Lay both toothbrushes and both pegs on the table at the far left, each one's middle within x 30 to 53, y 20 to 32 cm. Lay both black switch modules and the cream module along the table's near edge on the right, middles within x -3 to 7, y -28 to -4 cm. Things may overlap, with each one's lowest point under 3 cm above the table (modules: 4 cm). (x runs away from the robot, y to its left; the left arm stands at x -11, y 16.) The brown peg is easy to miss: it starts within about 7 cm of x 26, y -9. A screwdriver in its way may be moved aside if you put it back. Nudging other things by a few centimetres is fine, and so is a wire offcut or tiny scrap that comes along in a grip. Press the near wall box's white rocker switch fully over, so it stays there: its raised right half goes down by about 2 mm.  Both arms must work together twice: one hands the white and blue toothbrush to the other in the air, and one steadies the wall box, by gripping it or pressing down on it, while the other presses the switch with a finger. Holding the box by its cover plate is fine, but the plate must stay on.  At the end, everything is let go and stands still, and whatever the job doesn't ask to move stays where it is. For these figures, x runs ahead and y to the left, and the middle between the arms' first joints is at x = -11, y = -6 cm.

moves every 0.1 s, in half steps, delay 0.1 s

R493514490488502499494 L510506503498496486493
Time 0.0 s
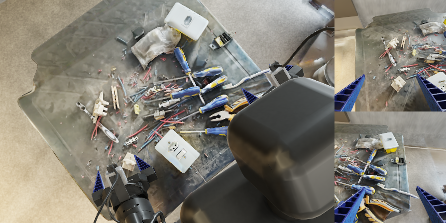C579 R558779327449560561576498565104e633714236 L462780267465559573591502542104e516716161

R484526481474506498494 L522510504494492474493
R472532474458512497485 L529508508492484457481
R465536470446514496488 L535512510488478445485
R460526471441518492481e454590600 L532508514484474441476e440556538
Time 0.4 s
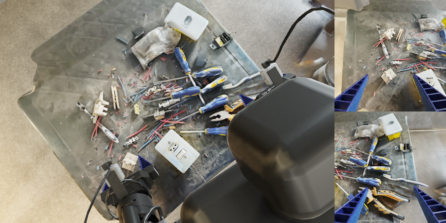C579 R556786321455576547580511559090e628721242 L468783267476571566585482550088e514721165

R460520473439520488486e442588626 L531508512480472439483e420560545
R456514473441520486479 L527506514478472442475
R457514474440524484485 L525510510475468442483
R452510470443530483477e404540608 L526510512474464444476e434544570
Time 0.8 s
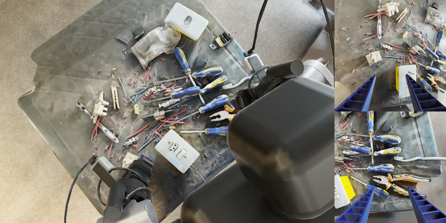C579 R548791313468594514590525536065e615737263 L476786268499586551557459571057e502732176

R452508467445534480484e467506654 L525510510472460447484e430530563
R451508462454540479472 L524512508469460450476
R451508459460546476480 L529514508468458452484
R436504448473554483472e456502530 L532514511467452456478e476516554
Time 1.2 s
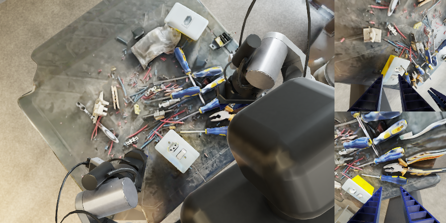C579 R538793305480597485598520498032e603741285 L482788269522591534515462591028e492739189

R433504449486560485481 L535514510467450461485e477508538
R424504435488560489481 L539518508471448472482
R420504429488560489491e446508458 L543520512475442480490
R423510422488554489500e456504465 L552522511479442482500e546502494
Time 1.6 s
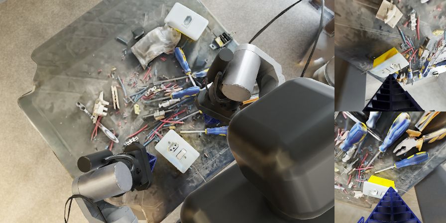C579 R522794292482597481585505448000e591742283 L490792271533591525465487593000e493742197

R455506453494524495500e478500489 L532512506490468490500e517498487
R456508448494522495500 L532516504489470492500
R463518453498520496500 L531526508489472492500
R468520439e496500499 L541532512495484494500
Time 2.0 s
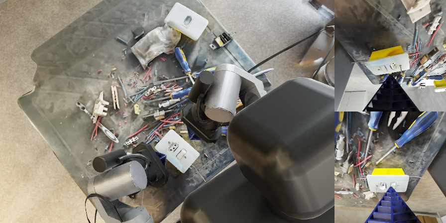C579 R512795283482597481574501433000e586743279 L496795273533591526443497582000e499742197

R493516472e507500518 L519522504497492498500e498498489
R500504493 L510508500e485498489
L497502498
hold
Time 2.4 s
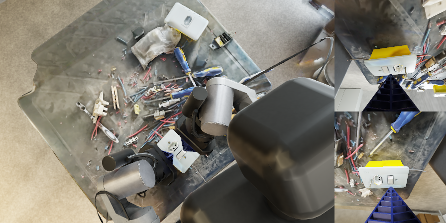C579 R510797277482596481573500432000e586743279 L500799273534591526439500579000e501742196

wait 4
L503504502
L505512504500502500500
L503516502e468496486
L503518502e459496482
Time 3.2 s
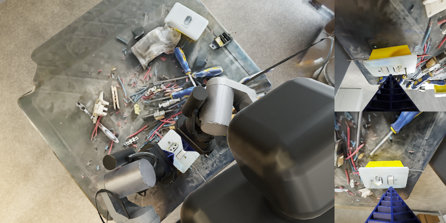C579 R510797278482596481573500432000e586743279 L501800274534590526439500579000e501742196

L504518501
L506516502
L502512501e480496493
L500510500e480496493
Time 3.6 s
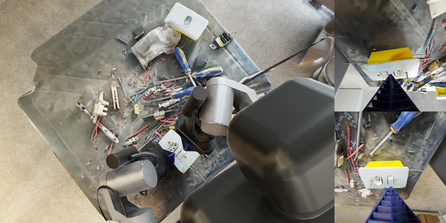C579 R510797278482596481573500432000e586743279 L501803275534591526439500579000e496741194

L500508500
L502508501
L500508500
L500508500
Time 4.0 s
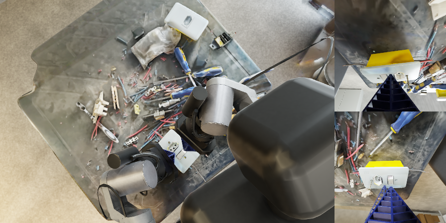C579 R510797278482596481573500432000e586743279 L501805275534590526440500580000e494741193

L501506498
L500504497
L500504497
L500504497
L500504497
L500504497
L500504497
L500504497
L500504497
L500504497
L500504497
L500504497
L500504497
L500504497
R497504498 L500504497
R495510496 L500504497
R495512496e503498530 L500504497
